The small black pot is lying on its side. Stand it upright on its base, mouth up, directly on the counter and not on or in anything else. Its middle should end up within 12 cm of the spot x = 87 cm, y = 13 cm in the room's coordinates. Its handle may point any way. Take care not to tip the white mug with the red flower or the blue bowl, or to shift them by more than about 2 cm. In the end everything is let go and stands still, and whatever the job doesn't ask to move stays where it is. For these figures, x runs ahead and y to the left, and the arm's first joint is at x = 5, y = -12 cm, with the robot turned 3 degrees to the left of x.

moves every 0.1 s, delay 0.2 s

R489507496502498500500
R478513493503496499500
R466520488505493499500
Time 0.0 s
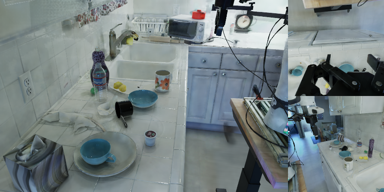C529 R581566504491599487482485403089e692495457

R459524486506492498500
R456525485506492498500
R465520489505495498500
R464519490504495498500
R462517489504495498500
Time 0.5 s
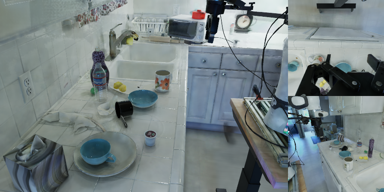C529 R570572499493599491490491401089e686492459

R457517488505495498500
R463512490504496498500
R461513489504496498500
R458514489504496498500
R454515487505495499500
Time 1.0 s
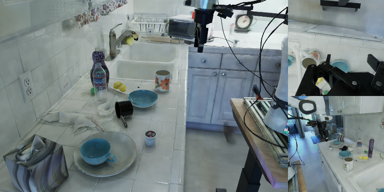C529 R559580494495600496498496400089e674487462

R460512489504496499500
R459514488504496498500
R457514488505496498500
R453515487505496498500
R460513489505497499500
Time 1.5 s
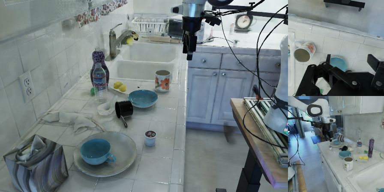C529 R547586489497600500505500400089e661485463

R458514490505496499500
R457515490506496499500
R453516489507495499500
R460513491506496499500
R458514489506495499500
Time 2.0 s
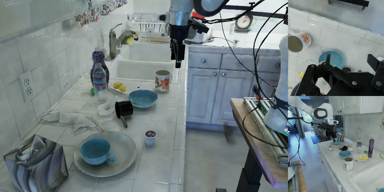C529 R534592483498600504511505401089e647485463

R456515489506495499500
R452516488507495499500
R459513490506496499500
R457516490506495500500
R455517490507494500500
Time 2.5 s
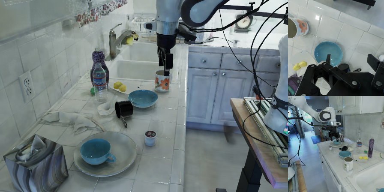C529 R521598478499599510519510402089e633487462

R452518489507494500500
R459515490506495500500
R457518490507494500500
R458518491507494501500
R458518492508494501500
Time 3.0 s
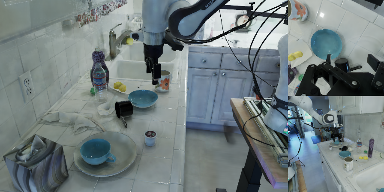C529 R509604473499599516527516405089e620491460

R462516492507494501500
R468512494506496501500
R473511496505496501500
R477509498505497502500
R480508500504497502500
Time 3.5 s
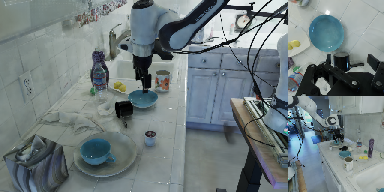C529 R499611470497597523535522409089e609497458

R482507500504497502500
R484506500504498501500
R484505499504498501500
R485505499504498501500
R485504499503498502500
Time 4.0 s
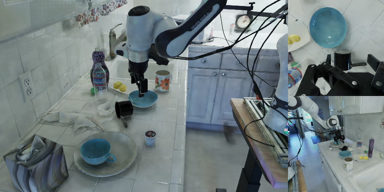C529 R495615469496596526539526412089e605500457

R487503500503499502500
R489500501
R491499501
R492498501
R492497501
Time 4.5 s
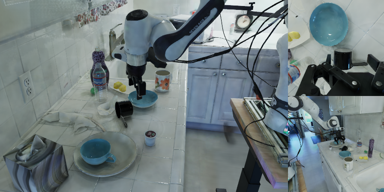C529 R493617469495596528541528413089e603501457

R493497501
R494498501
R496499500
R498500501
R499501501
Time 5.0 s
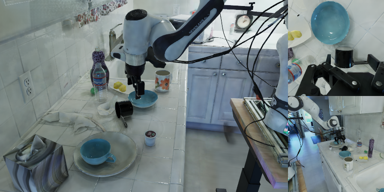C529 R491616469494595529540529413089e603501457

hold
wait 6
R498510499501501496500
R495520499503502493500
R493527500505505488500
R492530501507506484500
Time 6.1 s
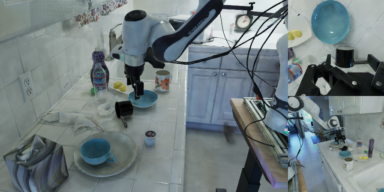C529 R490617469495595530540530413089e601503456

R490527502507507483500
R488523502507507483500
R487521502506507484500
R487520502506506485500
R486522501504506487500
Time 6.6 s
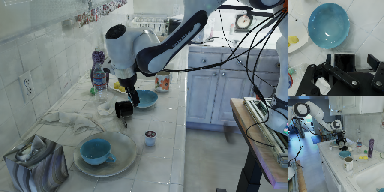C529 R489626470513592538540530414089e590515453

R486523500503505488500
R489518499501504491500
R490516498500503493500
R491514497498502495500
R493511497498501496500
